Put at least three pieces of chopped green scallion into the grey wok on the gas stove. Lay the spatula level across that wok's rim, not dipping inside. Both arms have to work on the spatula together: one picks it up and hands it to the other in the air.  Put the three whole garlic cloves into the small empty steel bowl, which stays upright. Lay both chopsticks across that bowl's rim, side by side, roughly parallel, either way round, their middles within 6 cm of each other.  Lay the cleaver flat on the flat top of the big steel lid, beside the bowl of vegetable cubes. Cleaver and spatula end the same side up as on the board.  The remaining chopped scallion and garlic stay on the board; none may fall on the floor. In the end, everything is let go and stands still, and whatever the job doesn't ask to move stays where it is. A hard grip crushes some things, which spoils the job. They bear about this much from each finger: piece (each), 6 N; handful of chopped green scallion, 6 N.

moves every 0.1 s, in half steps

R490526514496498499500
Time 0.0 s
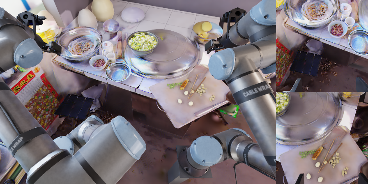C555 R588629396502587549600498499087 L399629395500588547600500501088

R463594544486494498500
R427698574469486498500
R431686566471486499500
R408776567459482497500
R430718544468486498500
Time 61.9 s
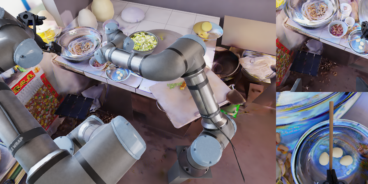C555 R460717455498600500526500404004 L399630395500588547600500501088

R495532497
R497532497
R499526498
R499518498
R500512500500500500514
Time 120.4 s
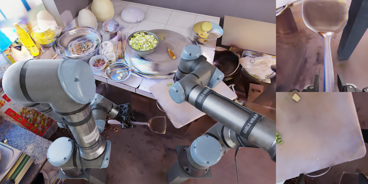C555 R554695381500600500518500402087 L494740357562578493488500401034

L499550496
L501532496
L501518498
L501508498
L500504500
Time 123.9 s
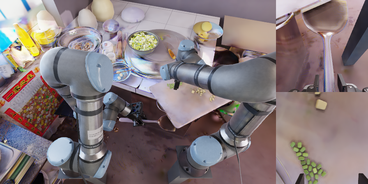C555 R561721418499600494475494403087 L510745363562578493488500401034

R541580565498526501500
R525550538498516501500
R513528520500508500500
R506512510
R502506507
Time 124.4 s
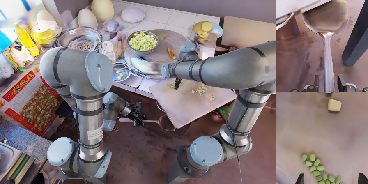C555 R565729424498600493467493406087 L510745363562578493488500401034

R501502504
hold
hold
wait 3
R500508500
R501516502
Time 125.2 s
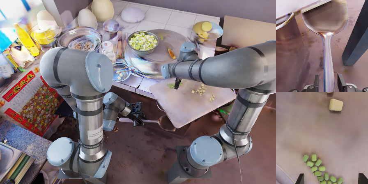C555 R565729425498600494466493406087 L510745363562578493488500401034

R501522502
R502528501
R502530499
R501530498
R497524489
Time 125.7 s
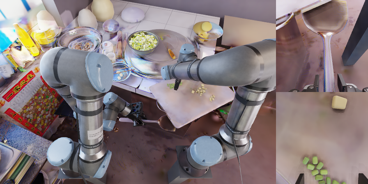C555 R565733425498600494466493406087 L510745363562578493488500401034

R493516480
R491510471
R487506463
R486500461
R486500461
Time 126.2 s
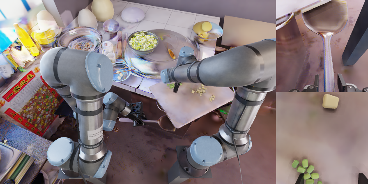C555 R564735421498600494466493406087 L510745363562578493488500401034

R491498464499488502500
R498500468499474502500
R502498468499462502500
R505500464500454500500
R504498460500464500500
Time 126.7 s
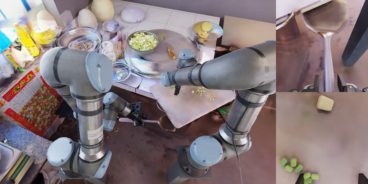C555 R563735416498600493479493402087 L510745363562578493488500401034

R503500459500474500500
R501500459500488500500
R497500458
R495500457500502500500
R493498457500506500500
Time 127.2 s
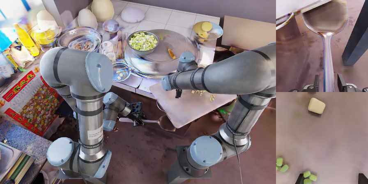C555 R563735410499600493486493401087 L510745363562578493488500401034

R491498456500508500500
R490498458500508500500
R488500458500508500500
R488500458500508500500
R488500458500508500500
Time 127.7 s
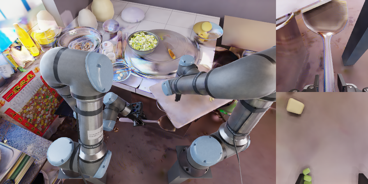C555 R562734404499600493482493402087 L510745363562578493488500401034

R488500458500506500500
R488500460500506500500
R488498460500506500500
R488498460499508502500
R488498458499508502500
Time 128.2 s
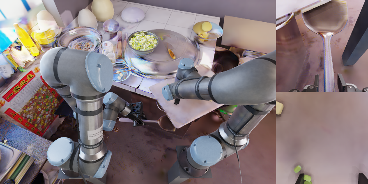C555 R561734398499600493478493403087 L510745363562578493488500401034

R486500459499508502500
R486500459500508500500
R486500459500508500500
R486500459500508500500
R486500459500508500500
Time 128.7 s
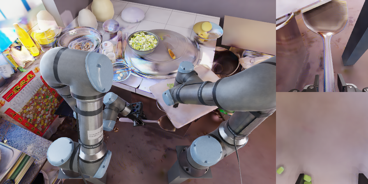C555 R559734392499600493474493404087 L510745363562578493488500401034

R486500459500508500500
R484500459500508500500
R484500459500508500500
R484500459500508500500
R484500459500506500500
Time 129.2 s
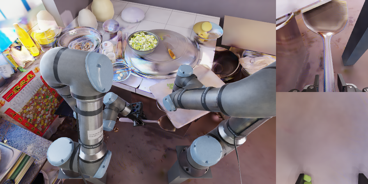C555 R557734386499600493470493405087 L510745363562578493488500401034

R484500459499506502500
R484498460499506502500
R484498460499508502500
R484498460500508500500
R484500460500508500500
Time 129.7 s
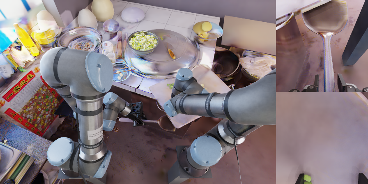C555 R554734380498600493466493406087 L510745363562578493488500401034

R484500460500508500500
R482500460500508500500
R482500460500508500500
R482500460500506500500
R482500460500506500500
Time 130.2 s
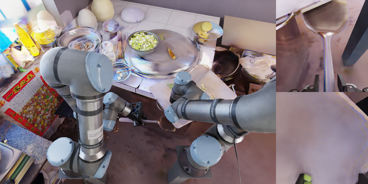C555 R552734375498600493463493407087 L510745363562578493488500401034

R482500460500506500500
R481500462500508500500
R481500462500508500500
R481500462499508502500
R482500460499508502500
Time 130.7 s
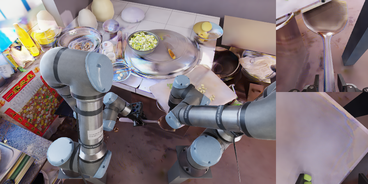C555 R549734369498600494459493409087 L510745363562578493488500401034

R482500460499506502500
R479500461500506500500
R479500461500506500500
R479500461500506500500
R479502461500508500500
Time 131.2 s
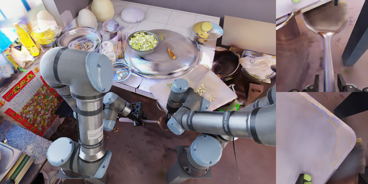C555 R546734364497600494456493410087 L510745363562578493488500401034

R481502462500508500500
R481502462500508500500
R481500462498506499500
R481500464498506499500
R485500471
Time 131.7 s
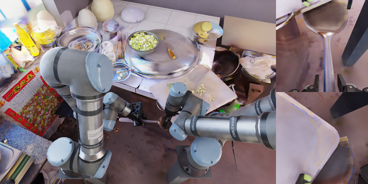C555 R543734358497600494452493412087 L510745363562578493488500401034

R485500471
R484500473500504500500
R486500476
R488500476
R490502477
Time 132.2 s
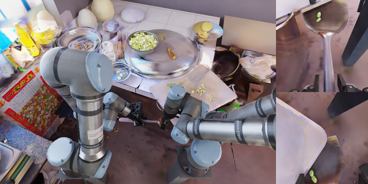C555 R540734354497600494451493413087 L510745363562578493488500401034

R489502478
R491502481
R493496486
R496492491
R500488494
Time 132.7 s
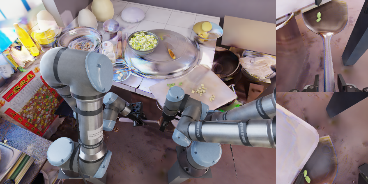C555 R539734352497600494451493413087 L510745363562578493488500401034

R501488496
R501486498
R500488500
R500488500
R500488500
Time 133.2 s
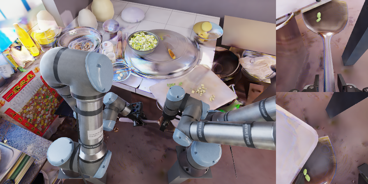C555 R539732352497600494451493413087 L510745363562578493488500401034

R500490500
R500490500
R500490500
R500492500
R500492500
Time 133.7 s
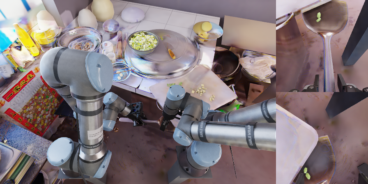C555 R539731352497600494451493413087 L510745363562578493488500401034

R500492500
R500492500
R500490500
R500490500
R501492498
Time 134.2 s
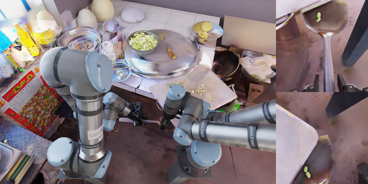C555 R539729352497600494451493413087 L510745363562578493488500401034

R501494498
hold
hold
hold
hold
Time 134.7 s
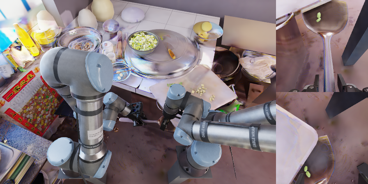C555 R539729351497600494451493413087 L510745363562578493488500401034

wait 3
R500498506
R500494523
R503488550500496500500
R510482581500492500500
R519480615500488500500
R536480646500484500500
